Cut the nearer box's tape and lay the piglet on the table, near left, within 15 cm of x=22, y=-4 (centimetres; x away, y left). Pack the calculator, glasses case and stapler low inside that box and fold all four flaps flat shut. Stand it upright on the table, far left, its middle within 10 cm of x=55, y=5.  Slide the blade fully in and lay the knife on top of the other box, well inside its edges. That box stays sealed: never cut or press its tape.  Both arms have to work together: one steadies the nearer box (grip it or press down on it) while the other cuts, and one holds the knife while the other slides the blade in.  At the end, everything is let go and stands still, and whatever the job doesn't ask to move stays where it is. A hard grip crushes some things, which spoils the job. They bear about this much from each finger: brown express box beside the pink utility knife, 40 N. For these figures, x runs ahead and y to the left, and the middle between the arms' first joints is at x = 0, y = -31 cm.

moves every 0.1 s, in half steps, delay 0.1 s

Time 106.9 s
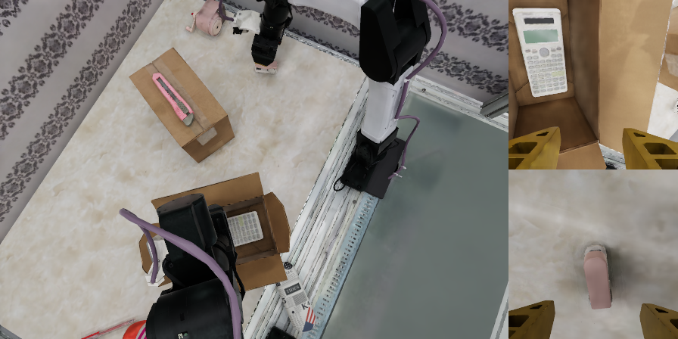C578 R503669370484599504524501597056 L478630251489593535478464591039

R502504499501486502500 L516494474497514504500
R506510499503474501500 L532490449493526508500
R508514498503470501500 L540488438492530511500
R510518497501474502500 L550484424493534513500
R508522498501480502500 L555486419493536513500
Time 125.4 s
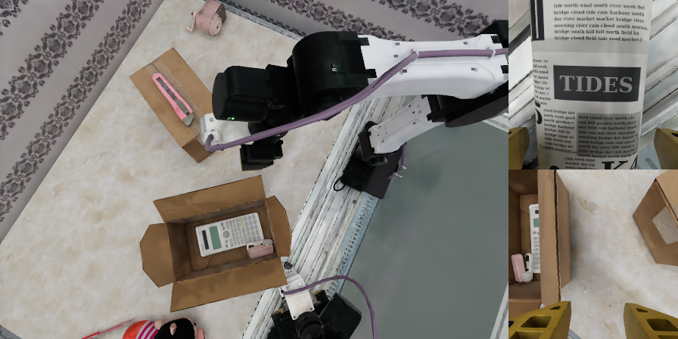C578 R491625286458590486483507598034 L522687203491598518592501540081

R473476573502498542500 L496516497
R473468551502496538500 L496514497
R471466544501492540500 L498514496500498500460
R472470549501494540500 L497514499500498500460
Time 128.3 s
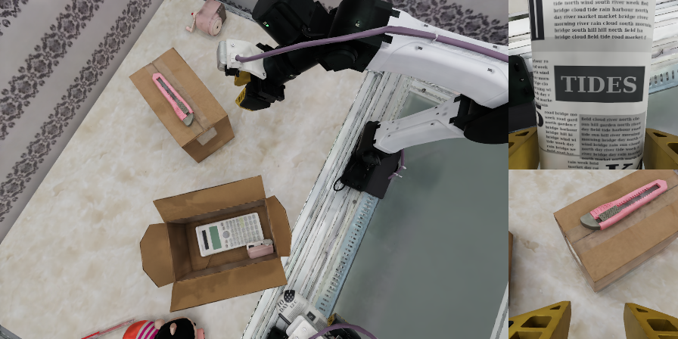C578 R488625317431572495494500600034 L530653197496596527563482575062

L458420493519468488490
L464432496516476492490
L459428508519478488490
L453428518517482489490
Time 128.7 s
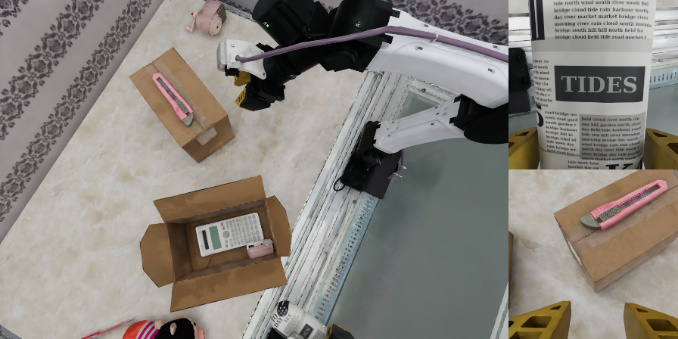C578 R488625317431572495494500600034 L528643197499594533553473580062

L458436520517484489490
L456436528517488489490
L455442535514492488490
L452436546515490485490
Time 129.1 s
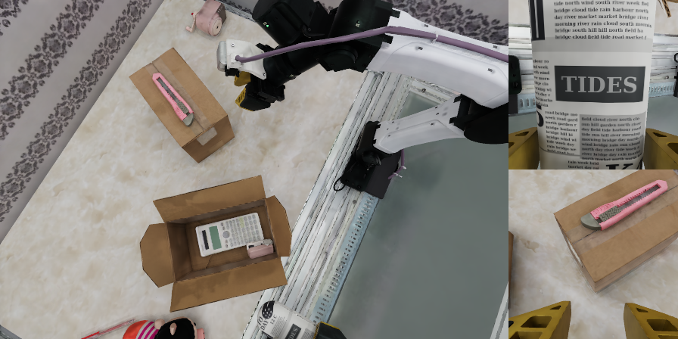C578 R488625317431572495494500600034 L521634202499592539539464585062

L456440550517492484490
L462446556517494484490
L462448565518494483490
L478454561519500488490
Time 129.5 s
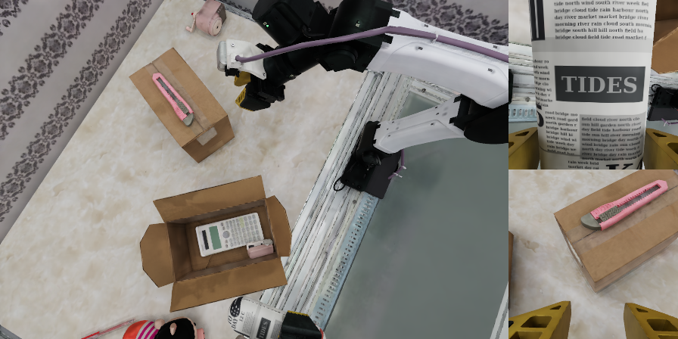C578 R488625317431572495494500600034 L510628208498591542522460589062

L476458567519500488490
L469458570518494486490
L453454579518486486490
L468458567518492491490
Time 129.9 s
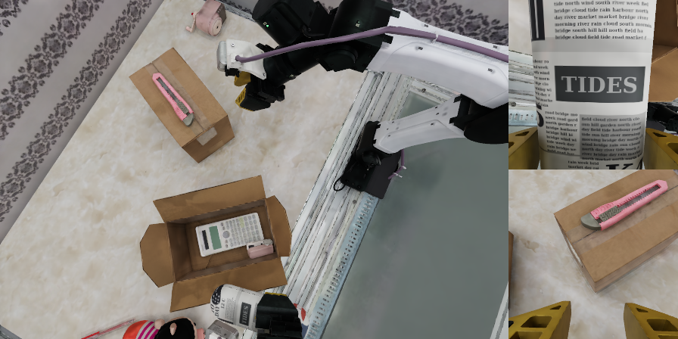C578 R488625317431572495494500600034 L504626214499591541514459590062

L468462567515492490490
L461462568511490487490
L447458575511484487490
L445468576506484486490
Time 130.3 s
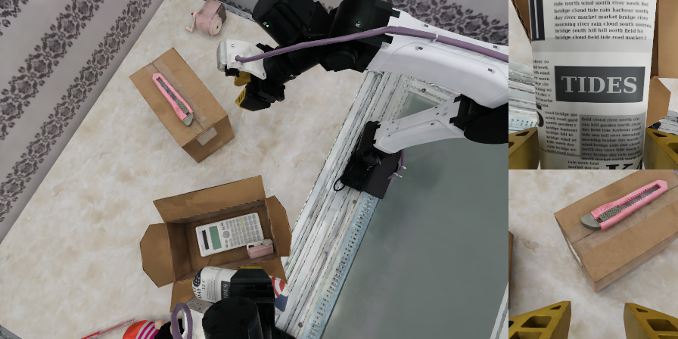C578 R488625317431572495494500600034 L495624226499592539499461592062

L450474572501484484490
L451476571498484483490
L471478544501490488490
L478496532496490488490
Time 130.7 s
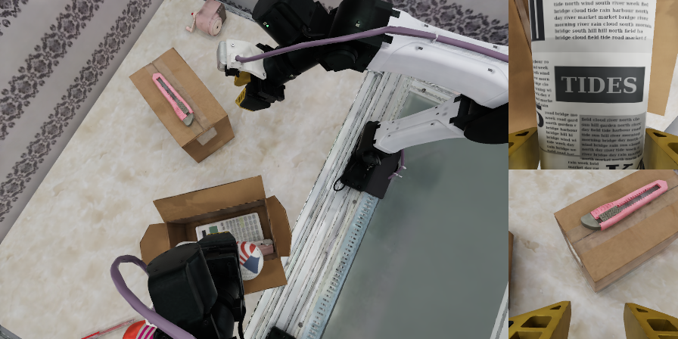C578 R488625317431572495494500600034 L484622238500594535488465593062

L484504525493490488490
L479506529493490488490
L484516522493492490490
L494516510495496491490
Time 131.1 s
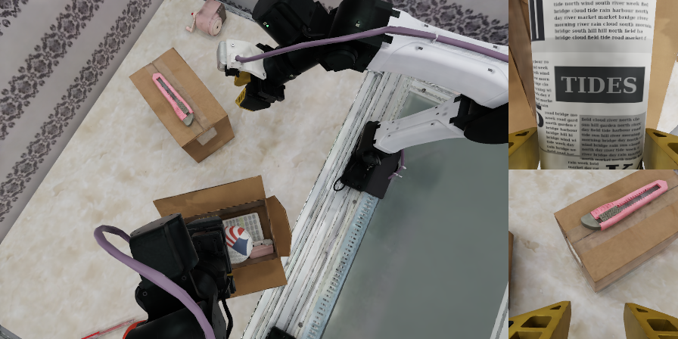C578 R488625317431572495494500600034 L481624243502595530483470594062

L501512502496498493490
L503512501496498493490
L503516501494498492490
L502520499494498492490
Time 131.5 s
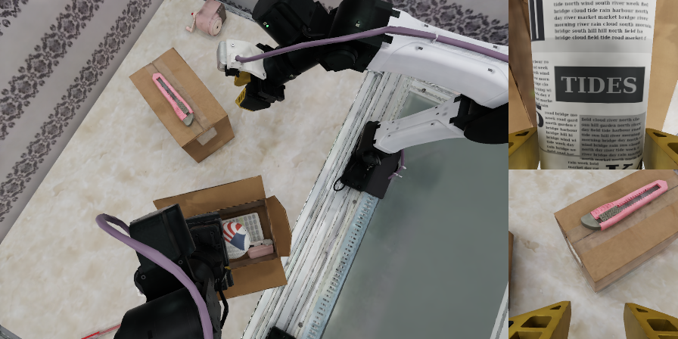C578 R488625317431572495494500600034 L480627244503596527482474595062

L502518499494498494490
L504516498494498494490
L504516498494498494490
L504514498494498494490
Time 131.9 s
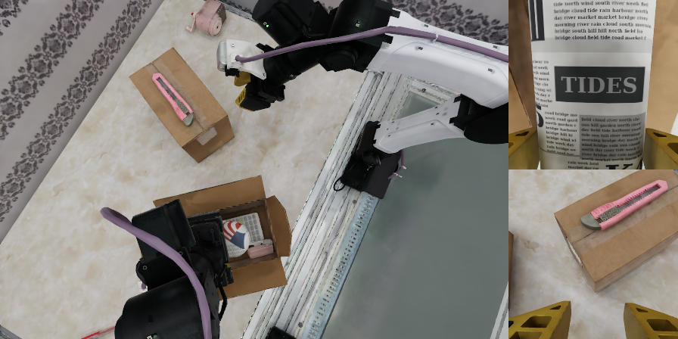C578 R488625317431572495494500600034 L480630244504597524482477596062

L504510498496498493490
L504506498497498495490
L504504498
L504502498
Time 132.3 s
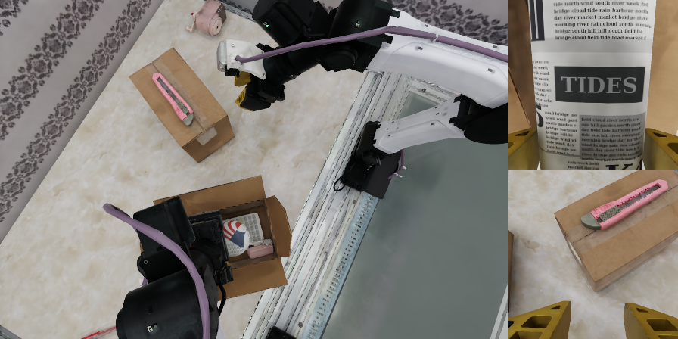C578 R488625317431572495494500600034 L480631244505597522481479596062

L504502498
L505502497
L503500496
L503500496
hold
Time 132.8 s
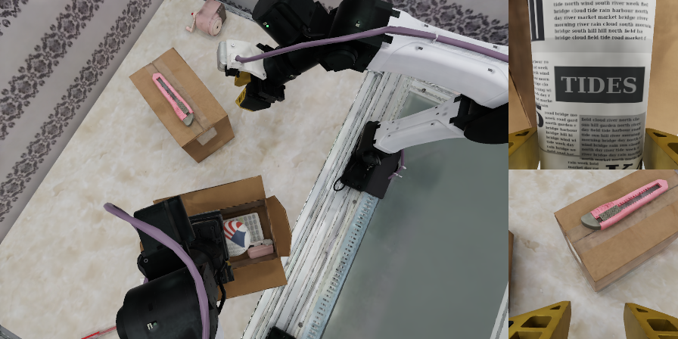C578 R488625317431572495494500600034 L480631244506597522481480596062

hold
hold
hold
L495514498490496512490
L489530497481490524490
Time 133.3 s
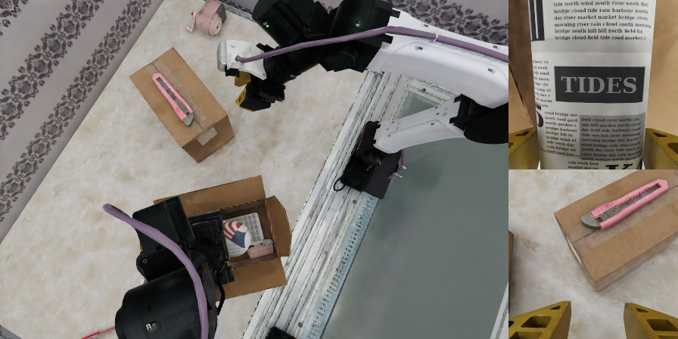C578 R488625317431572495494500600034 L480631244507597522480480596062

L495558503474496516490
L502580508470502507490
L498562510479502502490
L492562515489504497490
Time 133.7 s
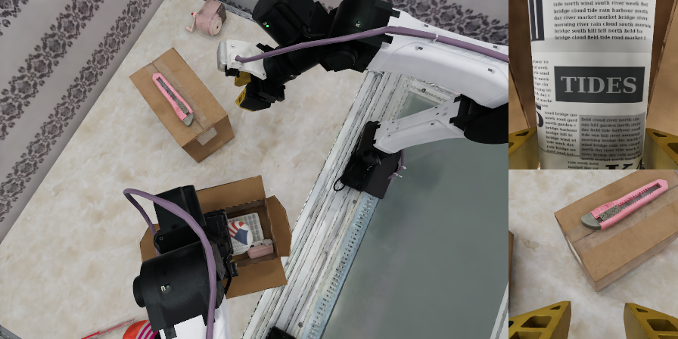C578 R488625317431572495494500600034 L481640244505599509478493597062

L493564522498504492490
L495550521503504494490
L488560524504504500490
L481566524507502505490
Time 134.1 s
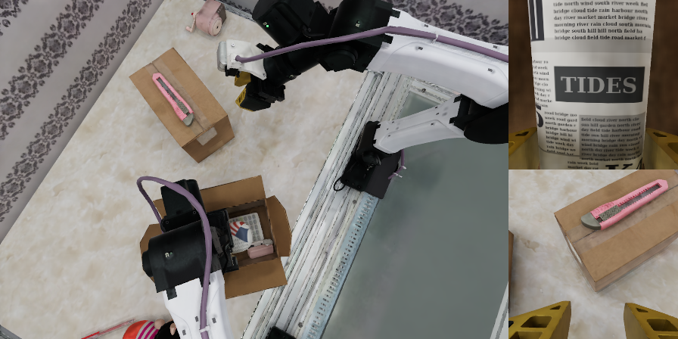C578 R488625317431572495494500600034 L481650243509600502477500597062

L479576520504502516490
L478578518502500526490
L483572520504502529490
L489570522504504529490
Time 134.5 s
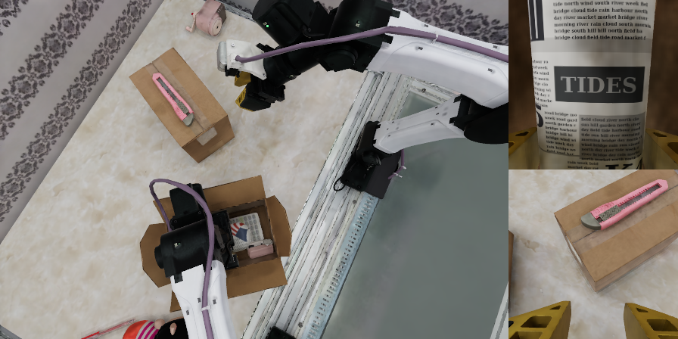C578 R488625317431572495494500600034 L480663243507600499476502597062

L492558524507506521490
L492552523507504514490
L489550517507502510490
L490554512504502507490
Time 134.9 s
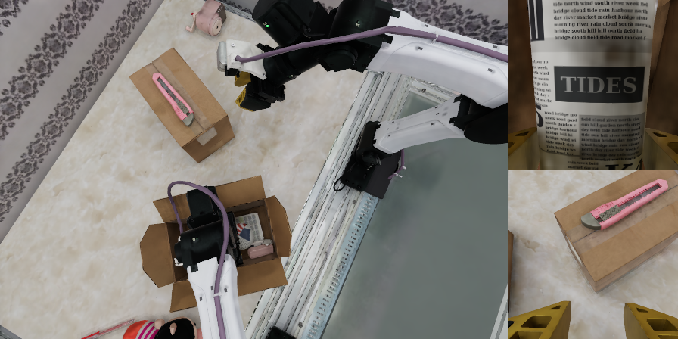C578 R488625317431572495494500600034 L481672243502600499478501598062

L491540509501502506490
L493524508501502506490
L495512507501504506514
L495510507501504506506
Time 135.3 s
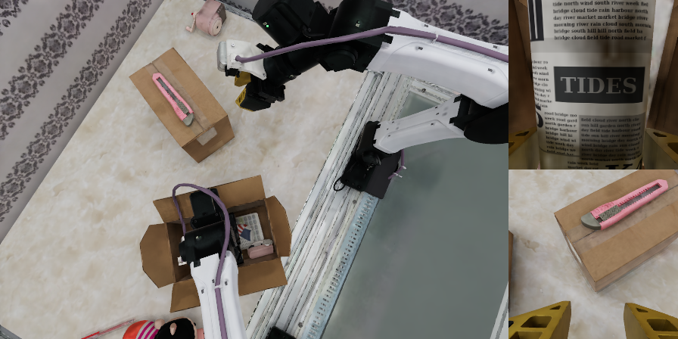C578 R488625317431572495494500600034 L481677242502600499478502597062

L496510502498504505500
L499508494496502505500
L501490488492502506500
L501472486489502506500
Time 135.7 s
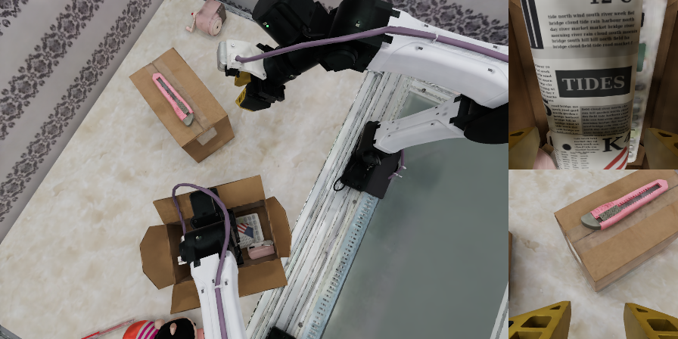C578 R488625317431572495494500600034 L480677243502600499478501597068

L507448483489504501500
L511426483490506498500
L513402482493506488500
L517384480497504477500
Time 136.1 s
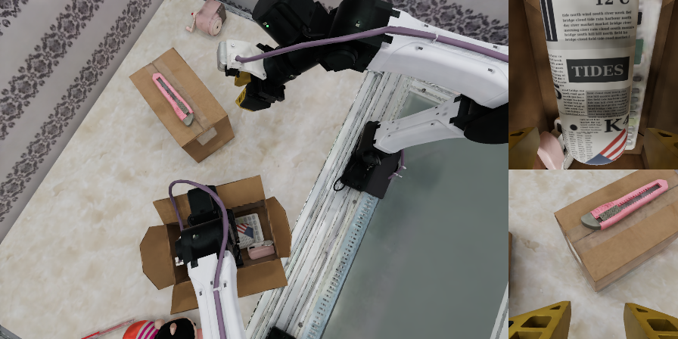C578 R488625317431572495494500600034 L481671242503600496478504597068

L509372482501502484500
L498372483501502497500
L501372488510504511500
L503370494520504521500
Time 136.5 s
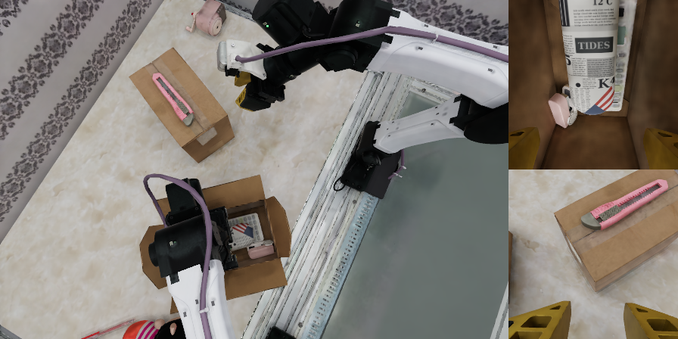C578 R488625317431572495494500600034 L480654244508600500476502597067

L508384489525506518500
L505390488530504518500
L505422488521504514500
L504452491512504510500
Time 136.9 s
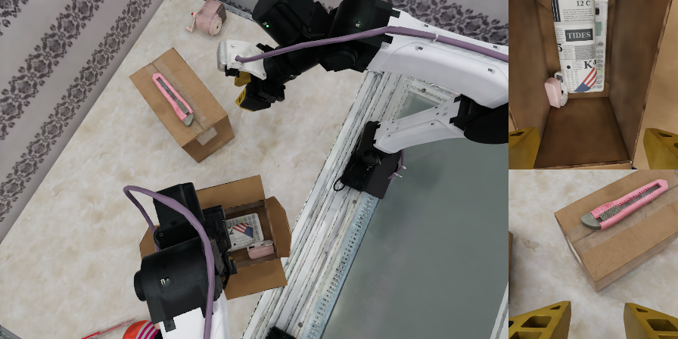C578 R488625317431572495494500600034 L480640245503599511477490597067

L502472495505504509500
L502478495504504507500
L501478497505504509500
L501478497505504509500
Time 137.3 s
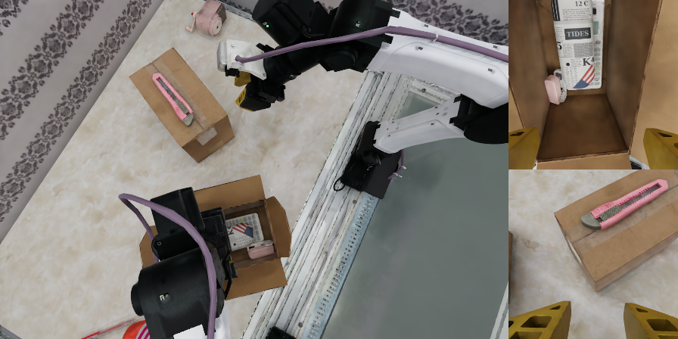C578 R488625317431572495494500600034 L480637244502599514477486596067

L501480497505504509500
L500482496504502507500
L498486496
L499492498
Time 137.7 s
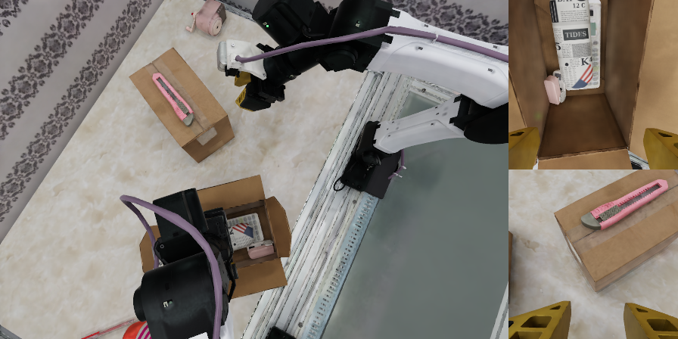C578 R488625317431572495494500600034 L480635244500599516478485596067

hold
hold
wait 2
L486496499506516503500
L472490494513530507500
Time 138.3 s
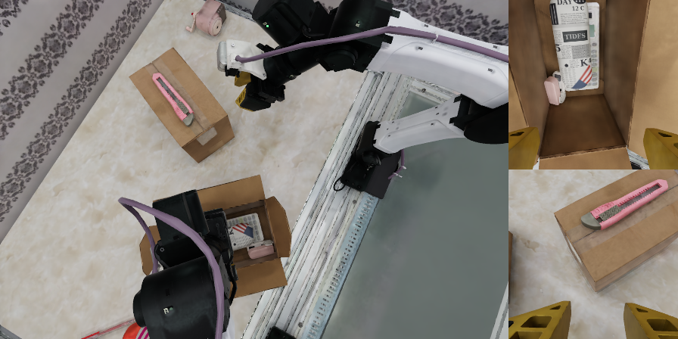C578 R488625317431572495494500600034 L480634244498599516479484596067

L462486493519542510500
L454486495522548511500
L456488503524554512500
L457492509524556512500
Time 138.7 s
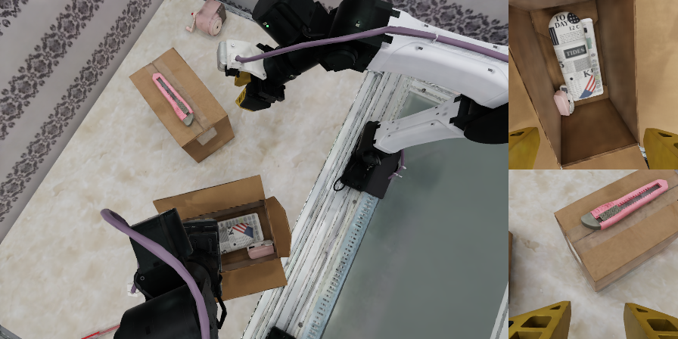C578 R488625317431572495494500600034 L475631240496598521494479598067

L458492511526558511500
L459488513529560512500
L460486514530560514500
L461484516530562514500
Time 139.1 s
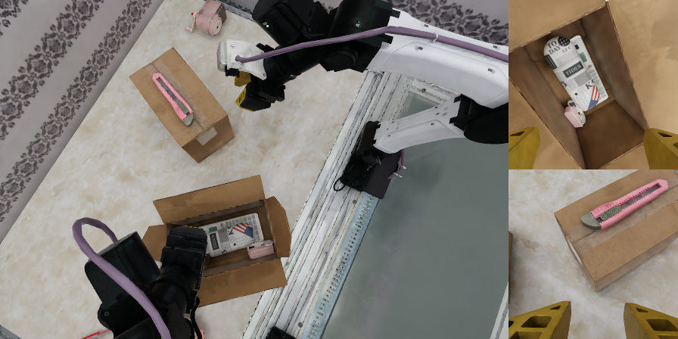C578 R488625317431572495494500600034 L467628237497595531522470593067

L461486516532562513500
L461486516532562513500
R510502481 L463484515534562514500
R520502465500498500500 L464484517535564515500
